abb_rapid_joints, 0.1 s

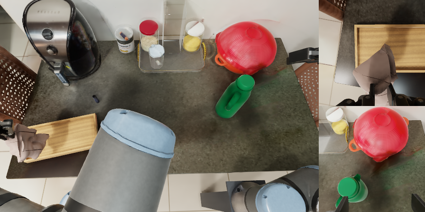R joints -71 -53 -113 -78 81 16, 371 -357 414, 47 1 -88, 0 -100 -1, 87. L joints -19 -68 -122 -80 90 59, 231 566 222, 0 0 -100, 20 -98 0, 22. Camera 32 65 847, 43 -2 -90, -3 -100 1
T_ROB_R: MoveAbsJ [-71.4,-52.8,-112.6,-77.5,81.5,16.5], vmax, fine, tool0;
T_ROB_R: g_MoveTo 87.2;
T_ROB_L: MoveAbsJ [-18.6,-67.9,-122.2,-79.8,90.0,59.4], vmax, fine, tool0;
T_ROB_L: g_MoveTo 21.7;

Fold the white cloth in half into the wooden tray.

T_ROB_L: MoveAbsJ [-21.6,-70.2,-127.2,-72.6,90.0,56.4], vmax, fine, tool0;
T_ROB_L: g_MoveTo 0.0;
